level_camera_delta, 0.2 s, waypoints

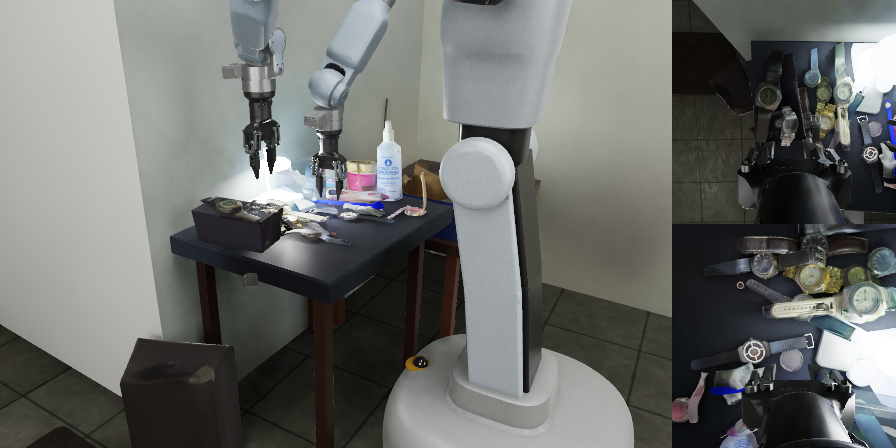R -19 546 1465, 1 100 0, -87 1 49, 51. L -169 410 1257, 0 100 1, 55 -1 83, 47. Camera 592, 0 40 92, 100 0 0

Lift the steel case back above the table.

R498507500500500500502 L500500500500500500501
